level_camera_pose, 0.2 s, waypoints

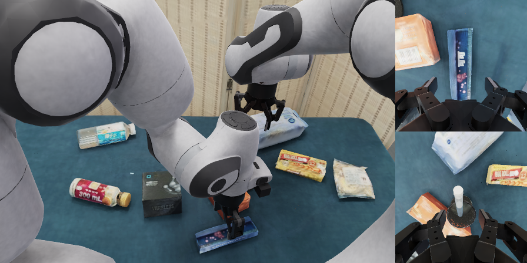R 180 574 709, 0 100 0, 95 0 -30, 55. L 85 694 461, 0 100 0, 33 0 -95, 80. Camera 774, 2 65 76, 100 -3 0
R545644427500600500595500470055 L521673365500600500533500405080

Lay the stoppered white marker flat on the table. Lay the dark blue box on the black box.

R544645427500600500595500470055 L521675365500600500533500406080
